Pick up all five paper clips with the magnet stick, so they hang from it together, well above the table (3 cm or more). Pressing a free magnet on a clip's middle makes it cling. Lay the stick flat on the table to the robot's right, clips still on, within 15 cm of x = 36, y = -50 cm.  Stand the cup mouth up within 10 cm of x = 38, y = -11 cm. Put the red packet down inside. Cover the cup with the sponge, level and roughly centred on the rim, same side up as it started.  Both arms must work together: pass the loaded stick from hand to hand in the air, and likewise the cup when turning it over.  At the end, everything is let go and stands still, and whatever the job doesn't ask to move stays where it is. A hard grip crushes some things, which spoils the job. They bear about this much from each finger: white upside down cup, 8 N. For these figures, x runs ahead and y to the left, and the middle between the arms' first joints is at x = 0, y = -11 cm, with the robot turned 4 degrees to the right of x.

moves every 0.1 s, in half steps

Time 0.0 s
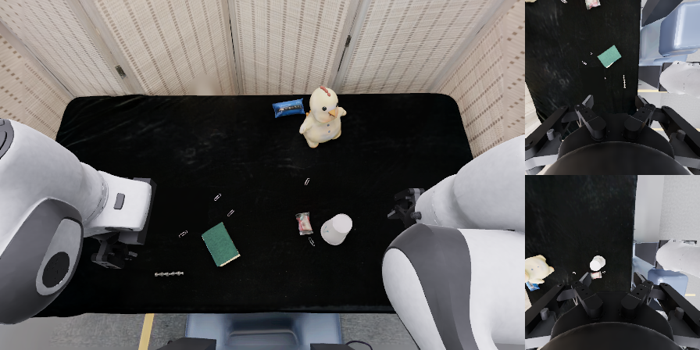C567 R563638278499600500500500400085e562555159 L441637281500600501496501400085e437555161

L494530494498498500460
L487560485498498500460
L476610474496494498460
L466652464494492498460
L459678455492492497469
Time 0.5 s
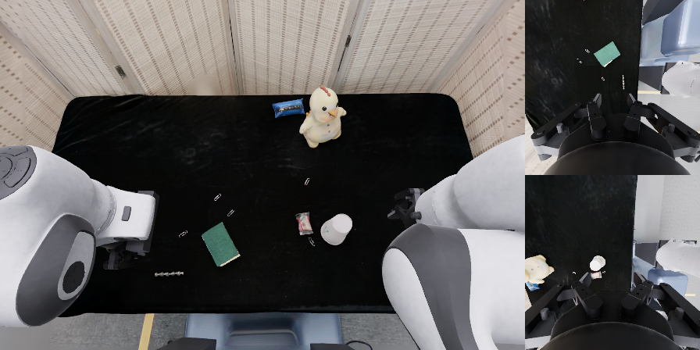C567 R563638278499600500500500400085e562555159 L439650278501600500499500400049e437554164

L457686451492492497478
L455686451492494497488
L455684451492496497500
L455680453492496499500
L457676455490496499500
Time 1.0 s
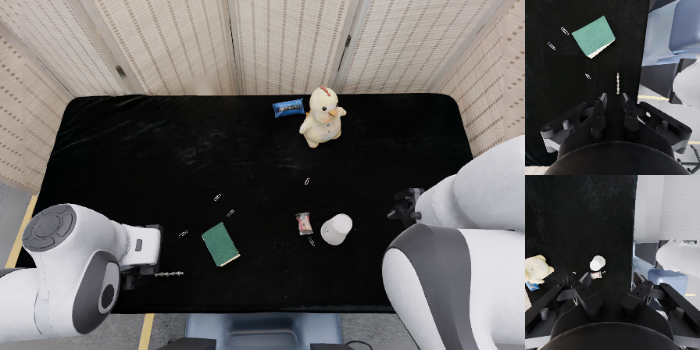C567 R563638278499600500500500400085e562555159 L432682270503600497506497400032e437549179

L462652462490498499500
L468628468490498499500
L477584481492500499500
L485550489
L490524495
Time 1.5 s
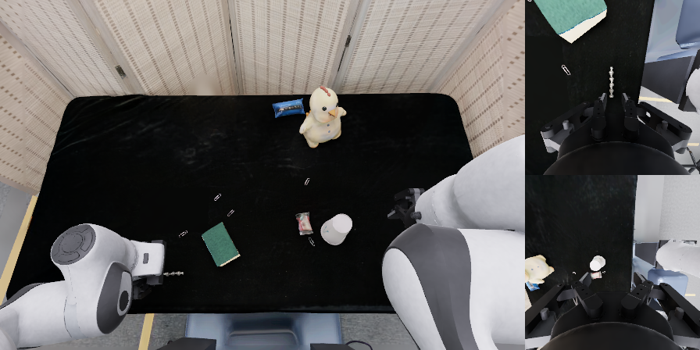C567 R563638278499600500500500400085e562555159 L428701265503600493508492401032e435547202

L492510501
L494504504
L494504502
L496506500
L496506500
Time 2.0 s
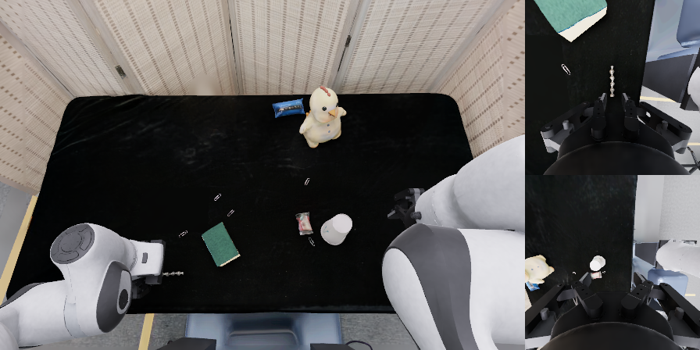C567 R563638278499600500500500400085e562555159 L427701266503600493507493401032e435547203

L498504500
hold
hold
hold
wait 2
L500510500
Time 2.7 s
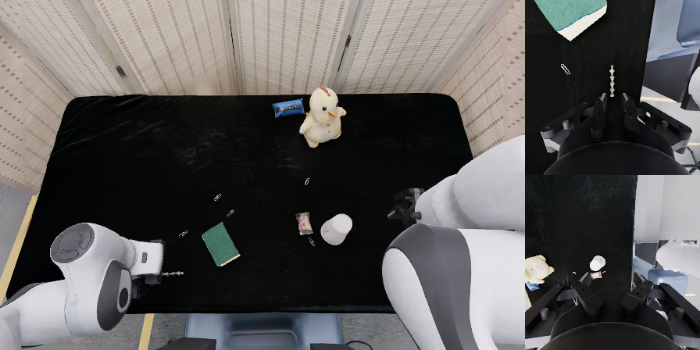C567 R563638278499600500500500400085e562555159 L427701266504600493507492401032e435547205

L500522500
L500536500
L500546500
L502546500
L504540502
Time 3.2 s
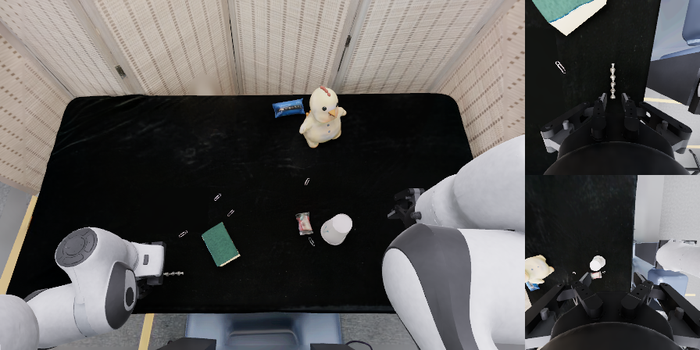C567 R563638278499600500500500400085e562555159 L426707266504600493508493401032e434548213

L504530502
L504520504
L506512504
L506506504
L508502505
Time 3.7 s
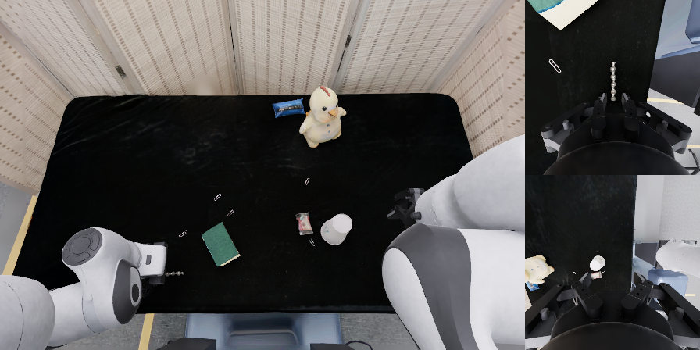C567 R563638278499600500500500400085e562555159 L426710266504600492508492401032e435549219

L508500503
L508500503
L508500501
L504500500
hold
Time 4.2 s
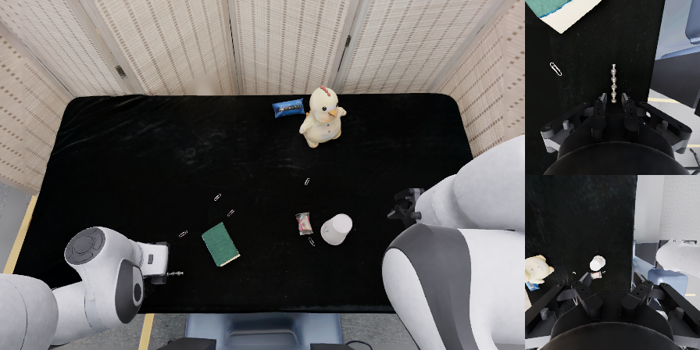C567 R563638278499600500500500400085e562555159 L427710266504600493506492401032e435549219

hold
hold
hold
hold
hold
L500500500500500500468
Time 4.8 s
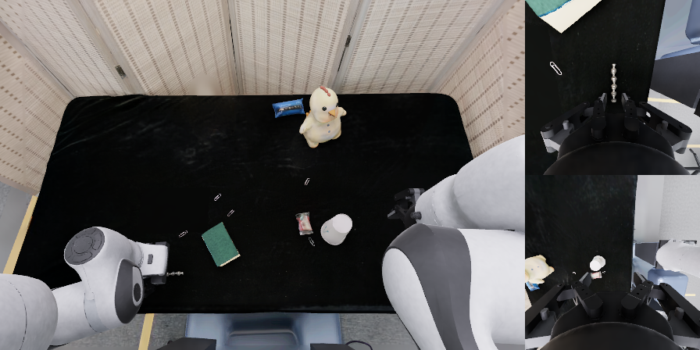C567 R563638278499600500500500400085e562555159 L427710266504600493507492401031e435549219

L500500500500500500468
L500500500500500500471
L500500500500500500481
L500500500500500500490
L500500500500500500490
L500500500500500500490
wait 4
L500496500
L500492500
L503476508500506500490
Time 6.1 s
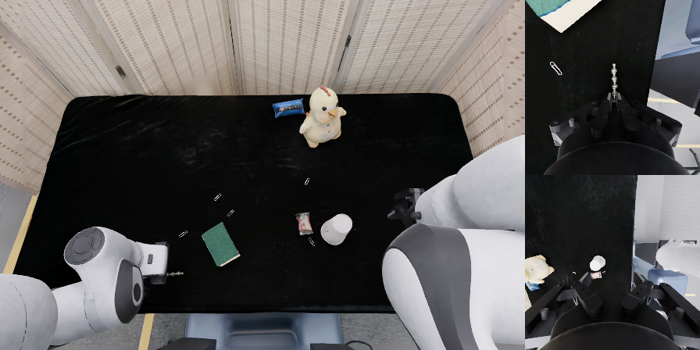C567 R563638278499600500500500400085e562555159 L427710266504600493506492401010e435549219

L507460516502512500490
L519448547504532498490
L527438574508548499490
L538446601510568499490
L543460617510580499490
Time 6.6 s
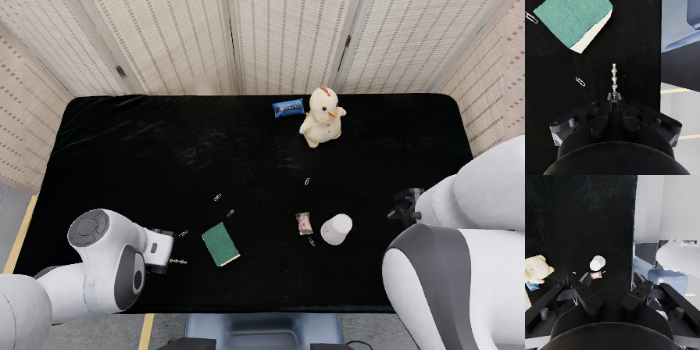C567 R563638278499600500500500400085e562555159 L431703278503600498482498402010e436549216

L541486613508580499490
L537510605504576500490
L529528580500560500490
L522534564500548502490
L513528541498530500490
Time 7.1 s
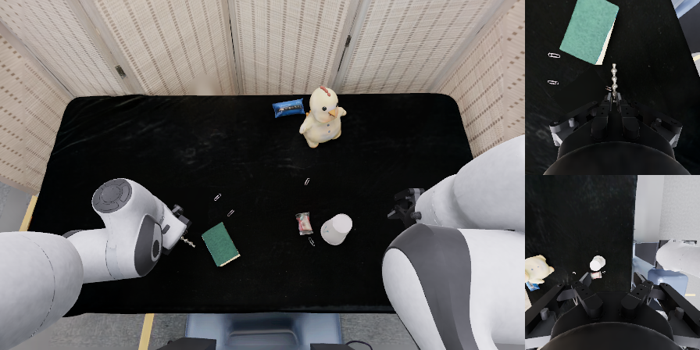C567 R563638278499600500500500400085e562555159 L437704295502600501445502416010e438551225

L506518524500518500490
L501508512500510500490
L500500506500506500490
L500496504
L500496504
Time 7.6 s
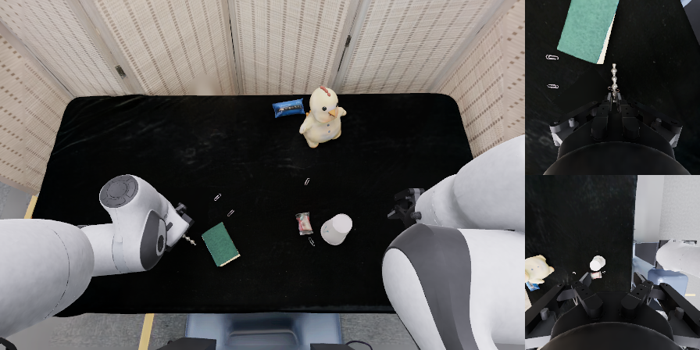C567 R563638278499600500500500400085e562555159 L438706297502600501441502419010e439553229

L500496504
hold
hold
hold
hold
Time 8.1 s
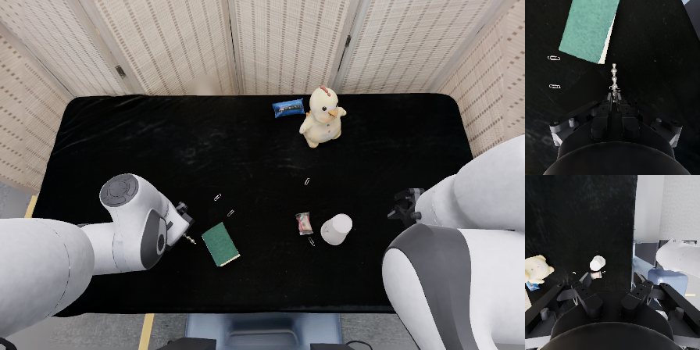C567 R563638278499600500500500400085e562555159 L438705297502600501440502420010e439553229

hold
hold
hold
hold
hold
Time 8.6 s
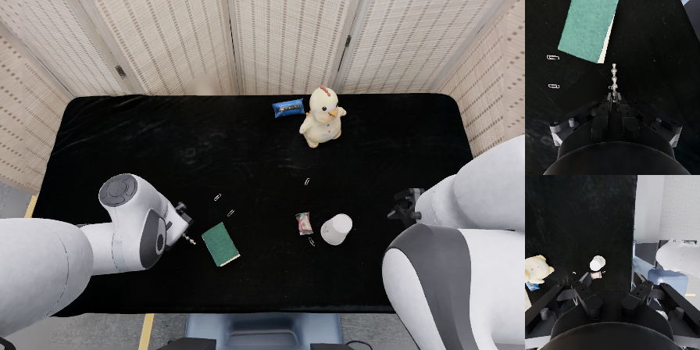C567 R563638278499600500500500400085e562555159 L438705297502600501440502420010e439553229

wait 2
L500502502
L500506502
L498512504498500500490
L498520506496500500490
L498524506
L498526506
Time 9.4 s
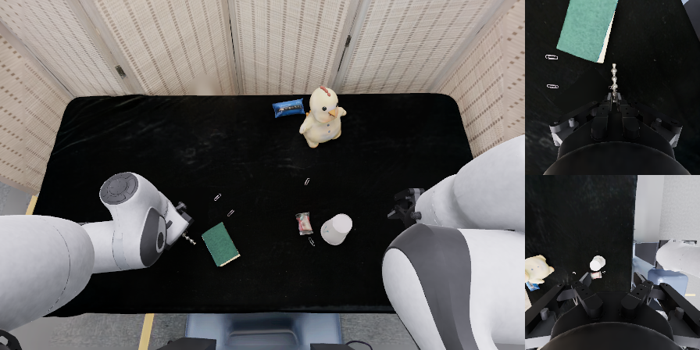C567 R563638278499600500500500400085e562555159 L437706297502600500440501420010e439553230

L500526504496500500490
L500524504
L500520504
L500518504
L502514504
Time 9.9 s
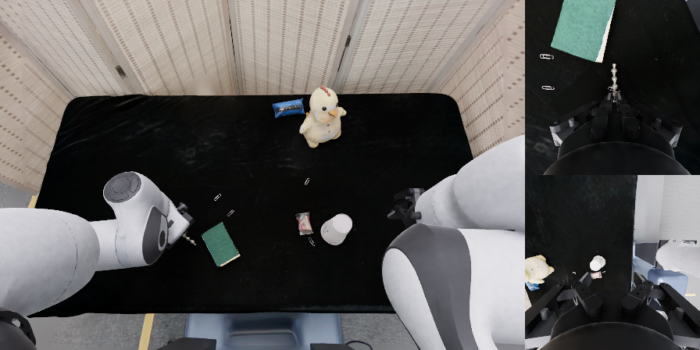C567 R563638278499600500500500400085e562555159 L437709297502600498440500420010e439554233

L502512504
L500512504
L500512504
L500512504
L500510504
L500508504
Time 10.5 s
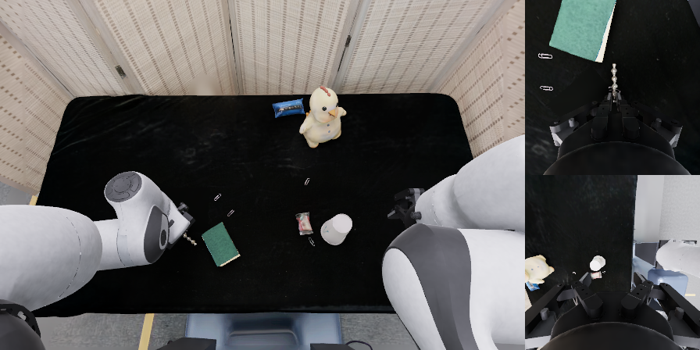C567 R563638278499600500500500400085e562555159 L437710297502600497440499420010e439555234

L500504504
L500504502
L500504502
L500504500
L500504500
